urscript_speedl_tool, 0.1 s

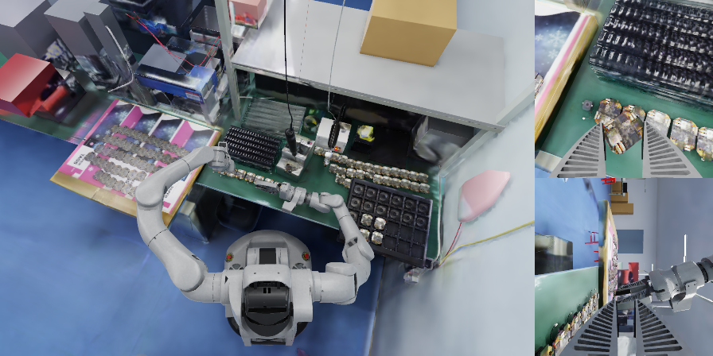R -52 1288 627, -95 0 30, 0 -100 -1, 24. L -218 1313 736, -2 93 36, 100 3 -2, 56. Camera 1406, 0 89 46, 100 1 0

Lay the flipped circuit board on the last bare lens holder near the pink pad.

speedl(in_tool([0.000, 0.000, 0.000, 0.00, 0.00, 0.00]), a=5) # right
rq_move(202) # right
speedl(in_tool([0.027, -0.076, 0.058, 0.48, 0.28, -0.98]), a=5) # left
rq_move(149) # left
